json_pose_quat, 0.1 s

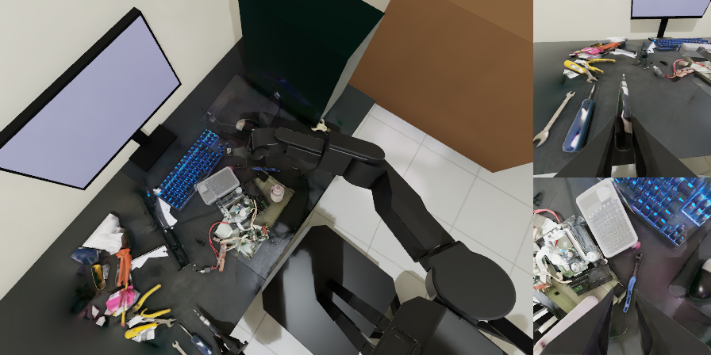R 590 -186 134, 15 27 -95, 71 -70 -9, 29. L 292 342 52, 94 -2 -33, -2 -100 -1, 21. Camera 381 -26 961, 15 -19 -97, -78 -63 0
{"right": {"position": [0.590, -0.186, 0.134], "rotation": [0.100, -0.914, -0.373, -0.121], "gripper": 0.029}, "left": {"position": [0.292, 0.342, 0.052], "rotation": [0.001, 0.817, -0.011, 0.577], "gripper": 0.021}}

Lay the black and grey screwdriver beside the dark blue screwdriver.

{"right": {"position": [0.593, -0.206, 0.088], "rotation": [0.087, -0.945, -0.309, -0.068], "gripper": 0.030}, "left": {"position": [0.287, 0.354, 0.025], "rotation": [-0.002, 0.821, -0.004, 0.571], "gripper": 0.000}}
